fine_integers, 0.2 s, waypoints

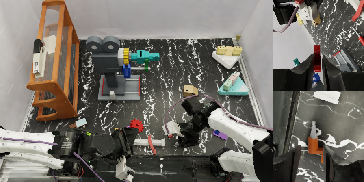R 111 -171 30, -21 46 -86, 96 27 -9, 40. L 81 31 213, 31 -79 -52, -15 50 -85, 12. Camera -172 -4 921, 52 4 -85, 2 -100 -4
11110,-17127,3041,-16273,-20899,-3303,4048,8109,3089,21346,-4271,25383,-14133,1196

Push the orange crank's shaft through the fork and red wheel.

10919,-16796,2294,-16392,-20787,-3048,3962,8127,3105,21333,-4280,25372,-14147,48
